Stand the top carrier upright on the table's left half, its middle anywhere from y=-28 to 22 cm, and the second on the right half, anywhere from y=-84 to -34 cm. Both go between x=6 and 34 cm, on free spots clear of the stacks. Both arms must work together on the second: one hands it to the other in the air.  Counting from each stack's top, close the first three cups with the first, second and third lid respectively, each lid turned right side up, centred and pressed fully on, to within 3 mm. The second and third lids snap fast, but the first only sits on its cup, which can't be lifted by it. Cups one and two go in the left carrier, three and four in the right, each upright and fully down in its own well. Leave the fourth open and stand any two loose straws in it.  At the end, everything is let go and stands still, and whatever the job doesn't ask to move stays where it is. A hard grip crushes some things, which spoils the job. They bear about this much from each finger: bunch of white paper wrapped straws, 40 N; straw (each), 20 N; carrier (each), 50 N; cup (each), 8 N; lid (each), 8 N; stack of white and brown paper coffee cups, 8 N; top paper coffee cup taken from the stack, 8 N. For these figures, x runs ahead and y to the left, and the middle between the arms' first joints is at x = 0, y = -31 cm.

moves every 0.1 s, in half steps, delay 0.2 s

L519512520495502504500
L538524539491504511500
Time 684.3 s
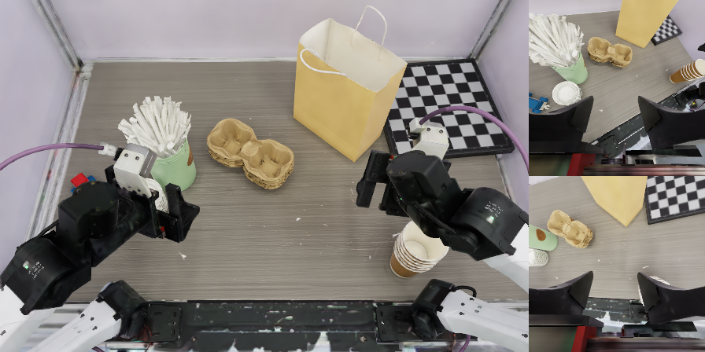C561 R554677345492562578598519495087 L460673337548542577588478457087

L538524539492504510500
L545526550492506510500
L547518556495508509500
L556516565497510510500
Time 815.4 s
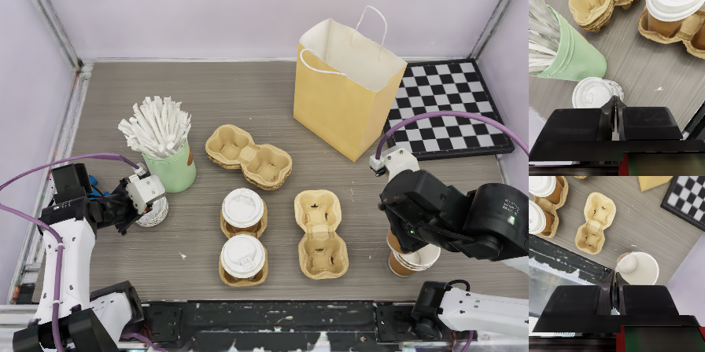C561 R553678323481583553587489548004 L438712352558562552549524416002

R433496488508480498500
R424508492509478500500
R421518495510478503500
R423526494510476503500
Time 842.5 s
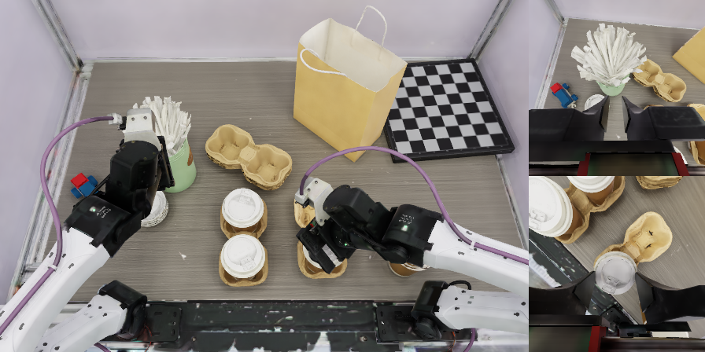C561 R528710331454580539565500576077 L446685366497543590600494506025

R506512494
R506512494496498495500
R506512494
R506512494
R506510494
R507510495
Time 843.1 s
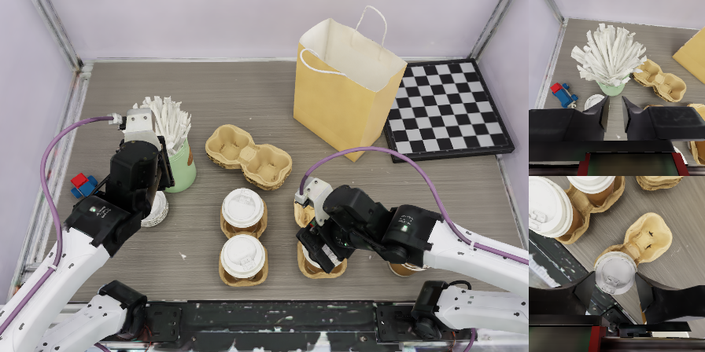C561 R528710331454579540565500576077 L446685366497543590600494506025

R507508495
R507508495
R507508495
R507508495
R507506495
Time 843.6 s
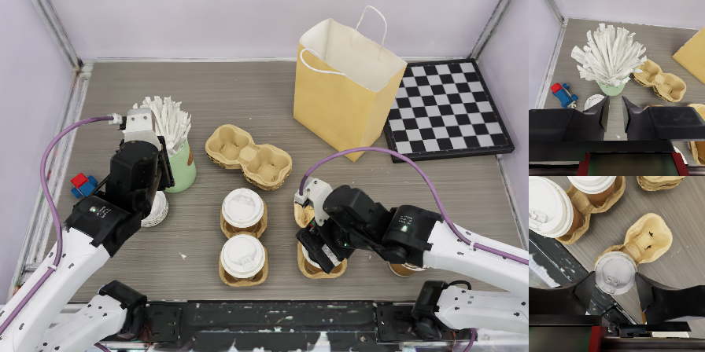C561 R528710330453579539565500576077 L446685366497543590600494506025

R507506495
R507506495
R507506495
R507506495
R506504497
R506504497
R505504496
R505504496
R505504496
R504504497
R504502497
R504502497
R503502499
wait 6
R500500500500500500510
R500496500500500500510
R496492503500500500508
R489486508
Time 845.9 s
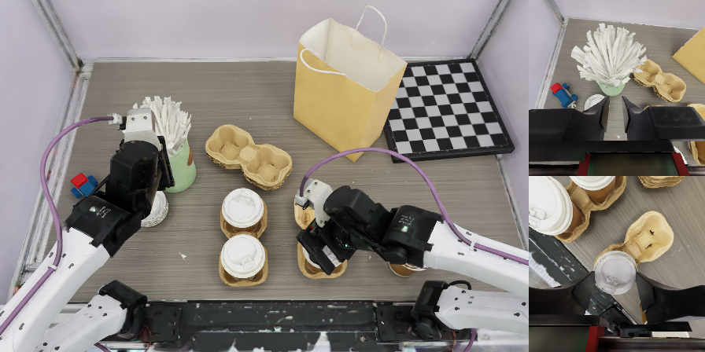C561 R529711330455581538565500576085 L446685366497543590600494506025

R488484509
R488484509504502505500
R492478507504502505500
R495472504504502502500
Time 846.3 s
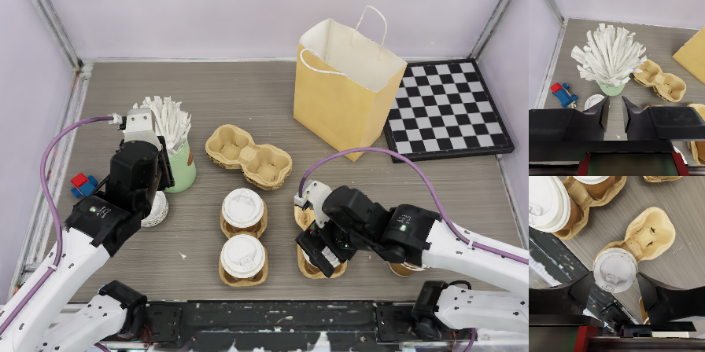C561 R529711329456582537564500576086 L446685366497543590600494506025

R498458504
R497446505504502502500
R492428510504502505500
R481406517509502512500
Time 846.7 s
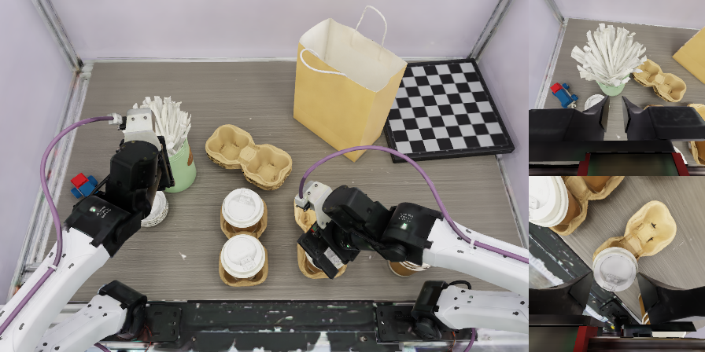C561 R532711327461586534564499577086 L446685366497543590600494506025

R473384528516506520500
R477376533521508528500
R505394528523514524500
R533412523522520522500
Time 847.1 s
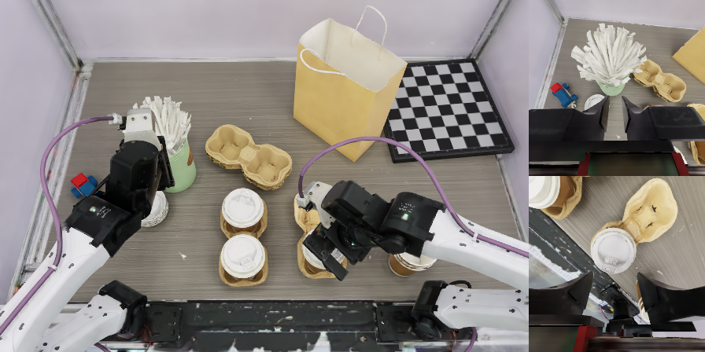C561 R536704325468590529564498577086 L446685366497543590600494506025

R527428526522520522500
R533440527523522520460
R536452527524522515460
R546458525523524513460
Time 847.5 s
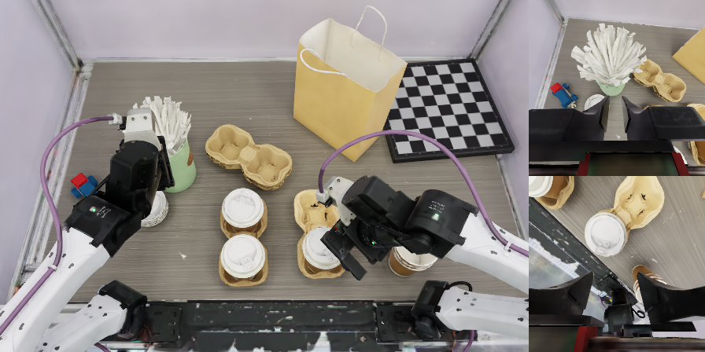C561 R546699323471590532569496572062 L446685366497543590600494506025

R552468522522524510475
R549476523520522509480
R539478524520518509490
R527478529522514510500
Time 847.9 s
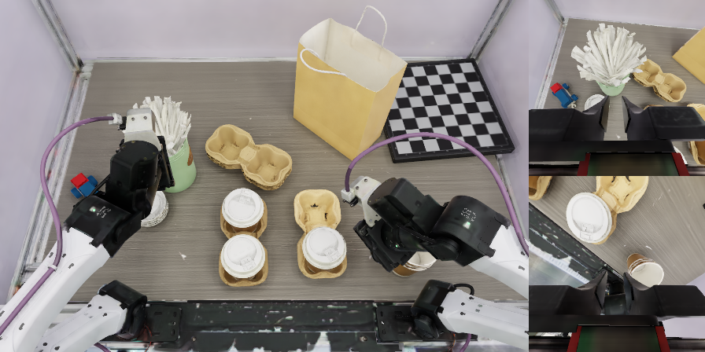C561 R558699320478591536577493564024 L446685366497543590600494506025

R508474532523508513500
R497478535525506514500
R490482538525504514500
R488484539525504516500
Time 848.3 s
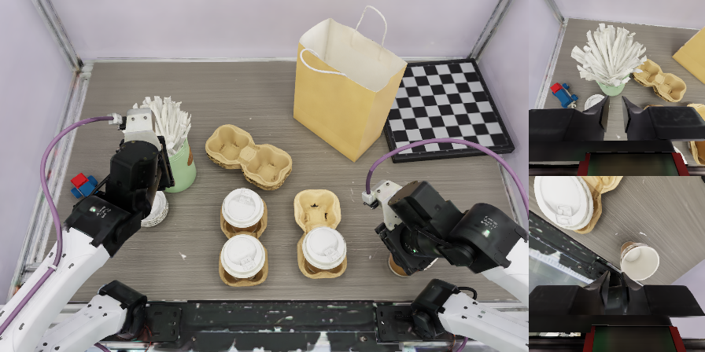C561 R564700319483592535579491561024 L446685366497543590600494506025

R487482541527504517500
R486480542527504517500
R484480541527504517500
R483480543527504517500
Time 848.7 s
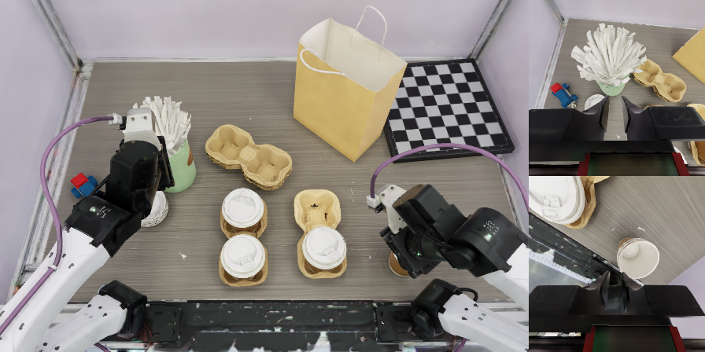C561 R567702318485592535580490560024 L446685366497543590600494506025

R480476544527504517500
R476472544527502517500
R472470546528502520500
R470470545528502520500
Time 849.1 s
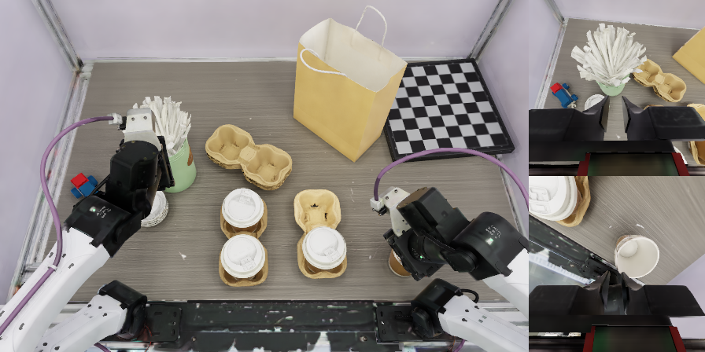C561 R569704318487593535580489558024 L446685366497543590600494506025

R470468545528502520500
R469468547528502520500
R469468547526502519500
R469470544524502518500
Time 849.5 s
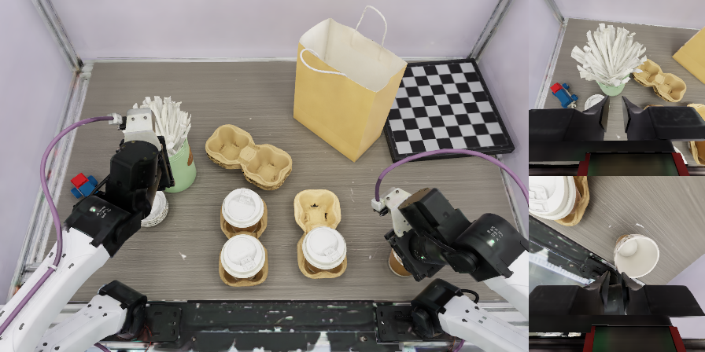C561 R569704318486592536581489558024 L446685366497543590600494506025

R471472541522500514500
R474476534518500512500
R478478527515500510500
R485484519510500508500
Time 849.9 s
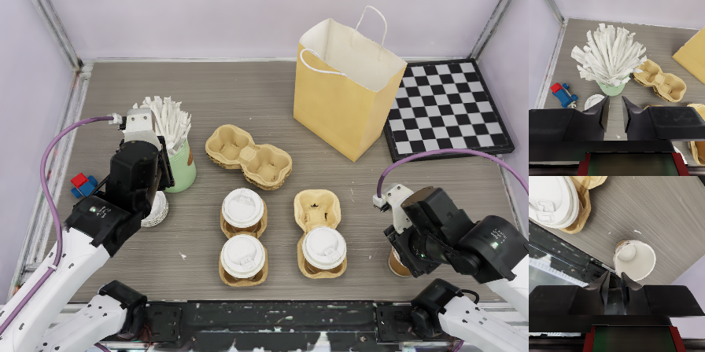C561 R567702321483589542581489557024 L446685366497543590600494506025

R491490511506500506500
R497496505
hold
hold
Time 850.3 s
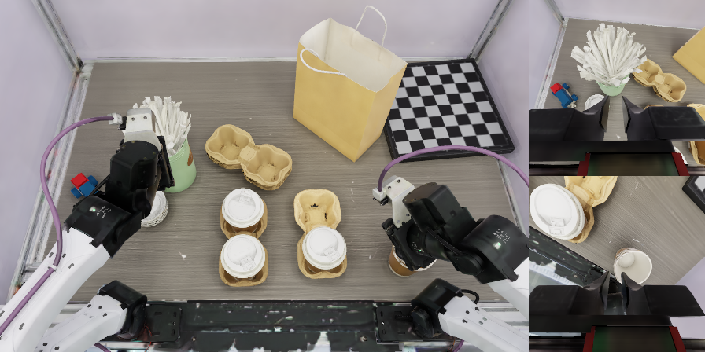C561 R565700323479586546582490556024 L446685366497543590600494506025

R502502496
R502502496
R502502496
R502502496
R502502496
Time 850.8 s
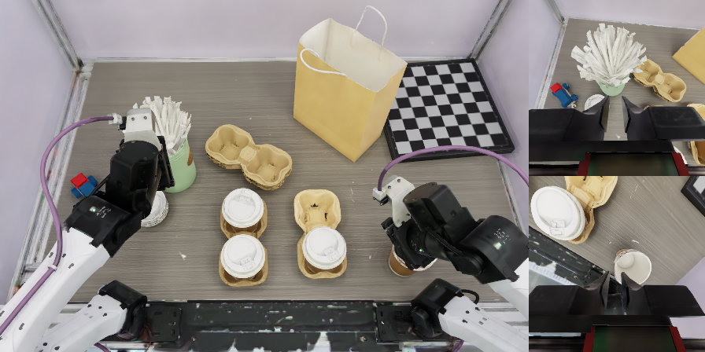C561 R565700324479586547582489557024 L446685366497543590600494506025

R504502497
R504502497
R502502496
R502502496
R500502496
R499510497 L500500509
R498518499 L498502520
R500528500 L497502530
R500538500 L499498538
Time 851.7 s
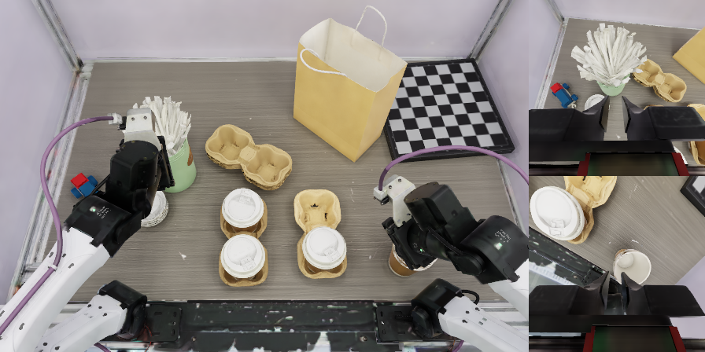C561 R565700324479586547582489556024 L446685367496544590600495507025

R498542499 L504494539505504498500
R497538501 L507488536505506498500
R495532504 L509480533508508498500
R497528505 L509480530507506499500
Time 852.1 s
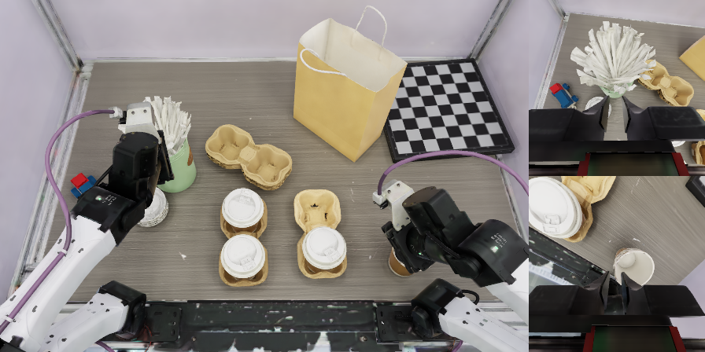C561 R566704323480587546582489557024 L445688371494546588599495509025

R497524505 L510480528507506499500
R496518503 L509480525507506499500
R496514503 L507480520507506499500
R498514504 L506480515507504499500
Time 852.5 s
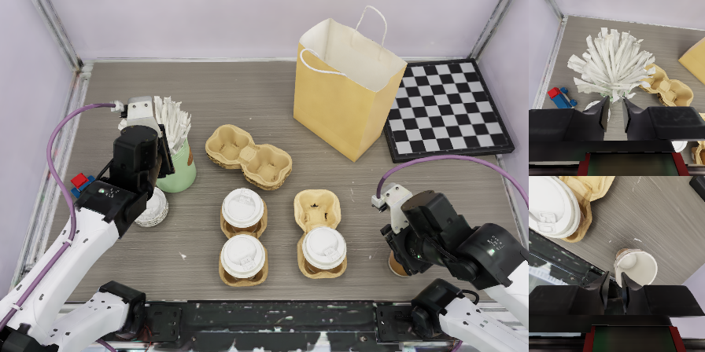C561 R566706323479586546582489557024 L445688375495546589599494508025

R498514504 L507480508507504499500
R498514504 L507480508507504499500
R498512504501500498482 L508482507504504500500
R498506504500500500482 L506482506504504500500
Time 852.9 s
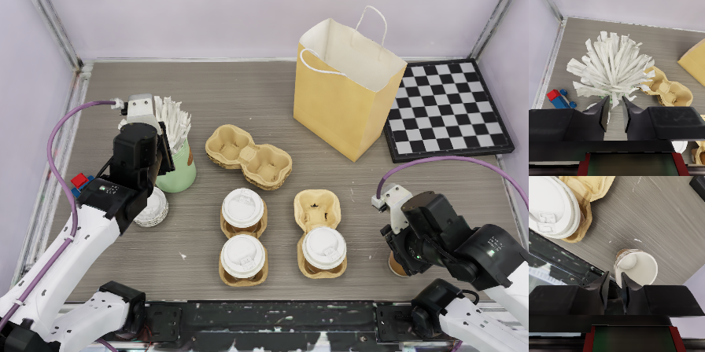C561 R566707323479586546582489557024 L445688376495545589599494508025

R498502504500500500487 L506484506504504500500
L505492503
hold
hold
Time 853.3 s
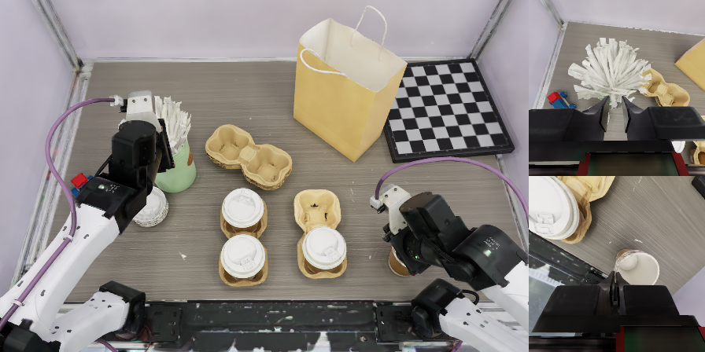C561 R565708323479586546582490557004 L445686377497543590600494507025

L500500500500500500480
L500500500500500500480
L500500500500500500487
hold
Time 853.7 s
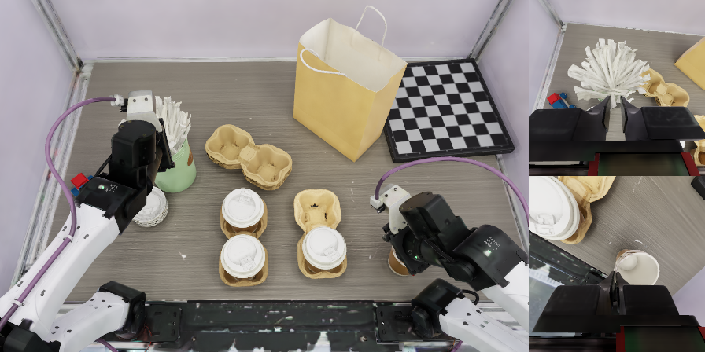C561 R565708323479586546582490557004 L445685377496543590600495507005

hold
hold
hold
hold
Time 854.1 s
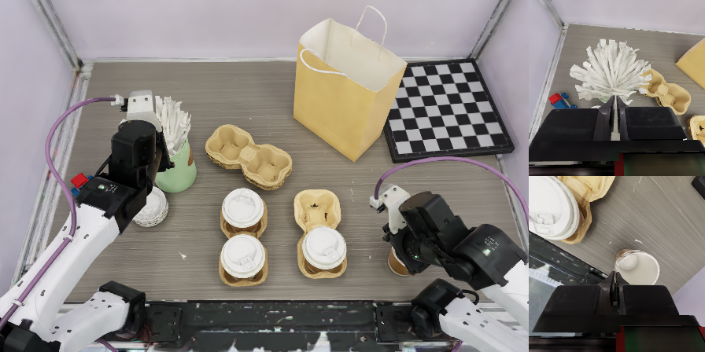C561 R565708323479586546582489557004 L445685377496543590600495507005

R502496496
R506492494498500499500
R507480492 L498498492496500500500
R508468490 L495494484493500501500
R508450490497500496500 L494470474492500502500
R508434490 L492450466489498503500
R508422490 L487422457492498502500
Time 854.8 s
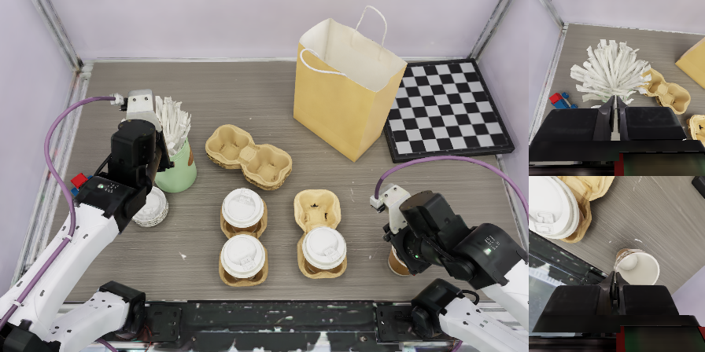C561 R566704323479587545581489557004 L445683376496544589600495506005

R511416488497502496500 L487408449492498502500
R508406490496504498500 L485404444491498504500
R506400494498506499500 L484406443490498506500
R489416503499504497500 L483418447487496507500
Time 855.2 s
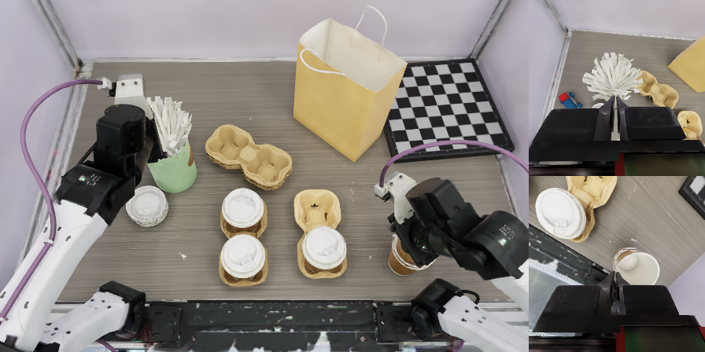C561 R565693324479586546582489557004 L445667372498543590600494505004

R476432510501504498500 L479438452486494508500
R472454510 L479466459483494511500
R460466519502504496500 L480470462483494511500
R448474528504506497500 L479462463483494511500
